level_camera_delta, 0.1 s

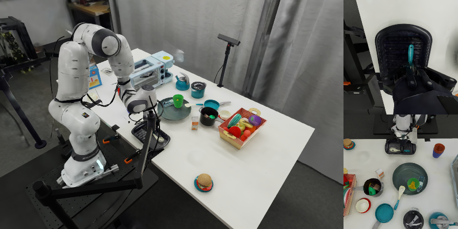R -122 961 912, 1 100 -1, 72 0 69, 14. Camera 977, 0 66 75, 100 0 0

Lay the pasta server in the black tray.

R499498500500500500489
